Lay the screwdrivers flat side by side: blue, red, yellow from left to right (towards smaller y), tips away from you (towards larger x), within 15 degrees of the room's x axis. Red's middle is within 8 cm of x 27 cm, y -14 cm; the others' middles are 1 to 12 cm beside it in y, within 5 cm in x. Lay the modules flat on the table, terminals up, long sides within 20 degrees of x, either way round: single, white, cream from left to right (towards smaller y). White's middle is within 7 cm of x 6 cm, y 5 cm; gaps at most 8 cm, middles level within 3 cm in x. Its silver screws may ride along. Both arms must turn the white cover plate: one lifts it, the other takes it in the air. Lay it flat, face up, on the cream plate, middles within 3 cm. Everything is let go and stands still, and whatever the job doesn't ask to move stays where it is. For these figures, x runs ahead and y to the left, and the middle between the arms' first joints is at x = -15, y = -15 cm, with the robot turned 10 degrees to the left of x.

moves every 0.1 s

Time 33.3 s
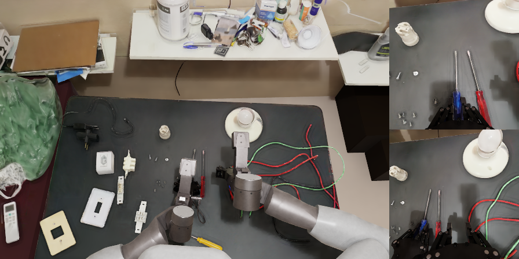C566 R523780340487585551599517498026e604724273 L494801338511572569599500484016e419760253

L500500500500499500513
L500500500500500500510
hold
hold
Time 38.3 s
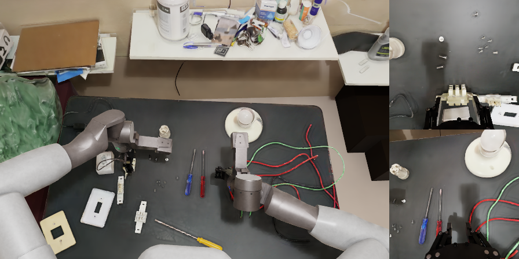C566 R521781339484585550599516503026e604724274 L446790351500600500495500400062e398684297

R462506469501471494500e497494510
R451511449500460492500e495491515
R453517432498454490500e494488518
R467522419496452488500e494486518
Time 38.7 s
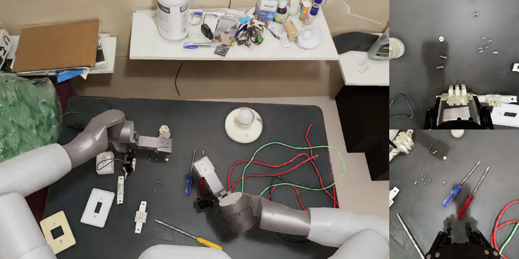C566 R504787315470589535582505558026e602720279 L445790351500600500495500400062e398684297

R485522416495454487500e494485517
R502521423494461486500e495485515
R512516440494470488500e495488512
R511509463496482492500e497492508
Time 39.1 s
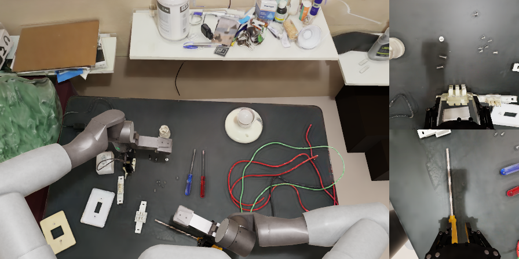C566 R505794287474596512544500590026e601715284 L445790351500600500495500400062e398684297

R505503486499493497500e498497504
R500500497
hold
hold
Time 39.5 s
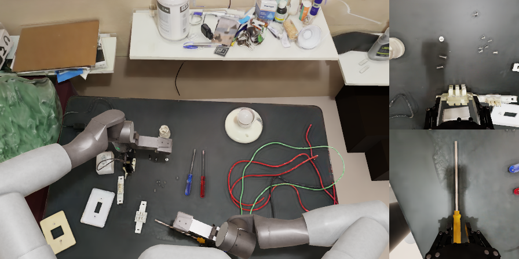C566 R506795285474596511540500592026e600714285 L445790351500600500495500400062e398684297

hold
R499507500500500500508
R498515500500499500508
R499516498500500499505
R500513498
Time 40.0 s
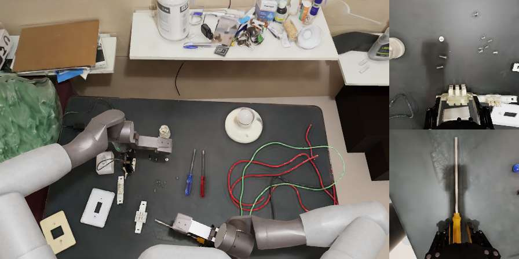C566 R506799286475596512540499592033e599716285 L445790351500600500495500400062e398684297

R499509498e496497506
R499507499e497495506
R500503501
hold
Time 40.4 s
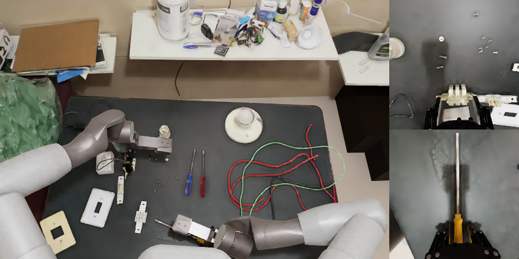C566 R506802285475596511540499592033e598715286 L445790351500600500495500400062e398684297

R499500500500500501466
R499500500500500501466
R500501500500500500479
R500500500500500500485
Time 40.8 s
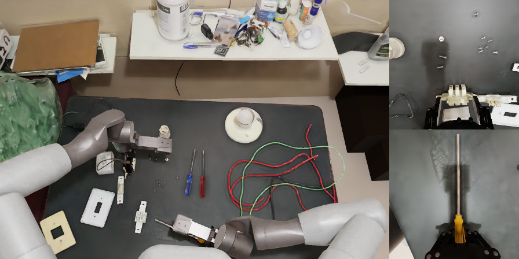C566 R506802285475596511540500592015e598715287 L445790351500600500495500400062e398684297

R500500500500500500485
R500500500500500500485
R496493505
R492485510
R488480515
R488480515
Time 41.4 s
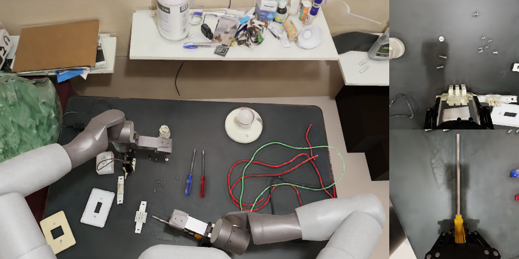C566 R504797287475596510540500592015e596714289 L445790351500600500495500400062e398684297

R492488510e493490510
R496495505e496493506
hold
hold
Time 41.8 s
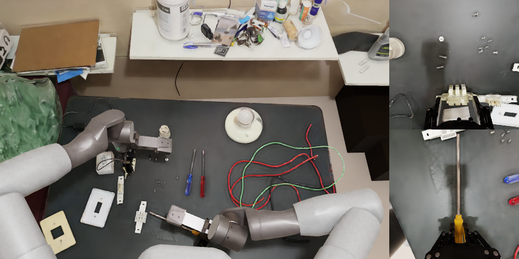C566 R502794290475596512540499592015e595711291 L445790351500600500495500400062e398684297

hold
R502499509499508501490
R506499519499516502490
R508499526499519502490
R508500524499519503490
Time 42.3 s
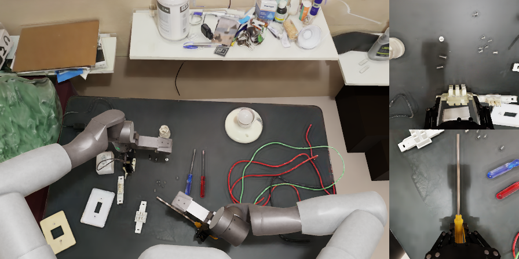C566 R503794297475596515559503581015e597711289 L445790351500600500495500400062e398684297

R508500525500520503490
R509500523499520502490
R508500523498519502490
R508500524499519502490
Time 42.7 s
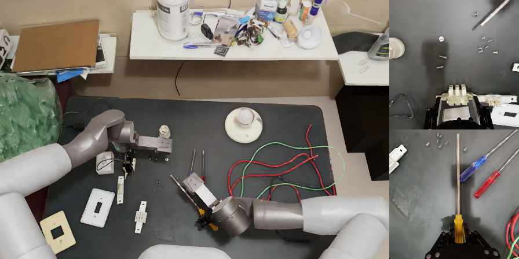C566 R506794306477595520579506561015e599712287 L445790351500600500495500400062e398684297

R508499525499519502490
R508499523499519503490
R508499525500520503490
R509500523499520502490
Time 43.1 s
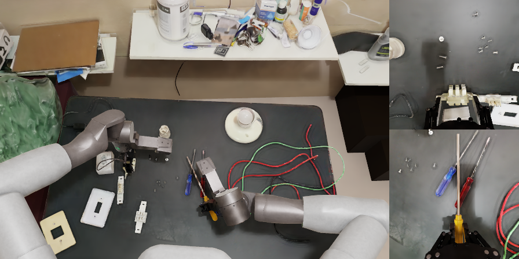C566 R509794316480595525593510536015e599713286 L445790351500600500495500400062e398684297

R508500523499519502490
R507500524499519503490
R507502523499519503490e496499504
R507502523499519502490e495499505
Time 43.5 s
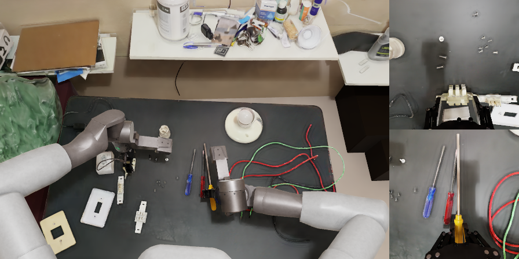C566 R512794324483595528598514512015e598714287 L445790351500600500495500400062e398684297

R507504523499518502490
R507506523499519503490
R506511516499513502490
R503514511499507501490
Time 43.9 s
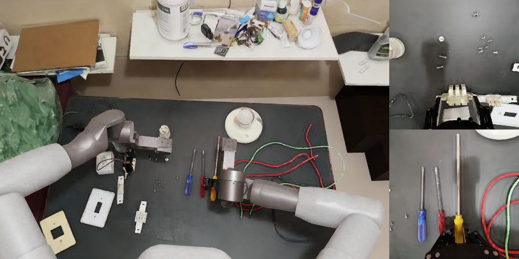C566 R515798333488595530598517487015e596716288 L445790351500600500495500400062e398684297

R501513505500503500490
R500510502
R499506499
R499503499
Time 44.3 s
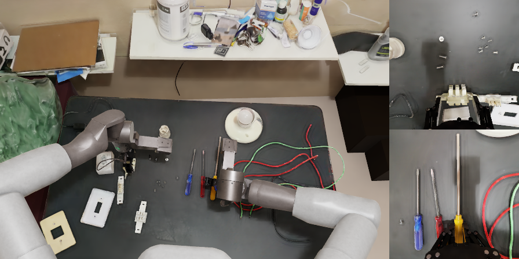C566 R515801334488595530597517485015e595717288 L445790351500600500495500400062e398684297

R499501500500500500514
R500501500500500500512
R500500500500500500509
hold
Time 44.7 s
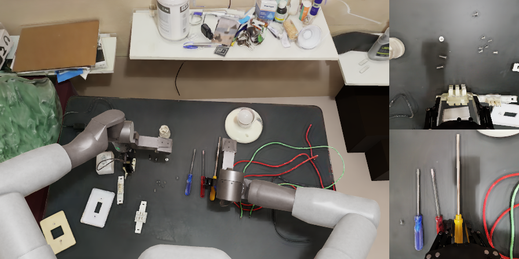C566 R515801334488595530597517485026e595717288 L445790351500600500495500400062e398684297

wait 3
R500483500
R500465500
R499472504
R499489504
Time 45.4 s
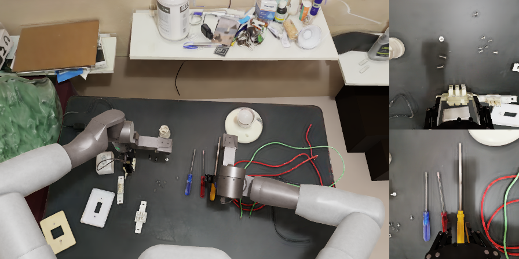C566 R514793334488595530597517485026e596714289 L445790351500600500495500400062e398684297

hold
hold
L499512499500501500500
L499523498500503500500
L498525496
